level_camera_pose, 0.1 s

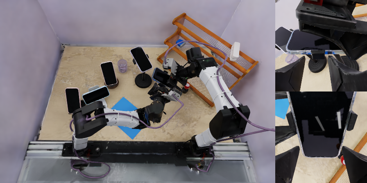R 193 762 462, -58 79 19, 31 0 95, 89. L 125 743 433, 31 0 95, 84 47 -27, 45. Camera 957, 1 88 48, 100 -1 0
R548691365442579519531500595089 L531686358531500595584547473045

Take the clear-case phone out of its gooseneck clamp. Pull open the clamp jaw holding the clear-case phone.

R548691366442579519531499595089 L531686358531500595584547472044
